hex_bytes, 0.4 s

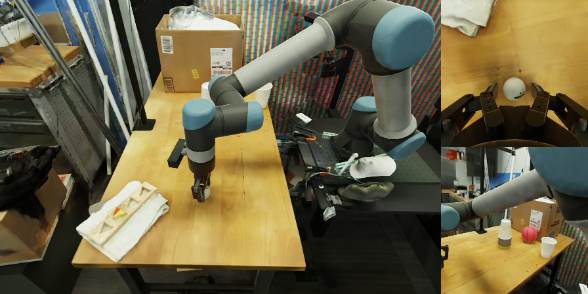R -52 595 473, 0 100 0, 22 0 98, 58. Camera 627, 0 66 75, 100 0 0

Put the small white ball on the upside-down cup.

7FC8018097F97FE800919
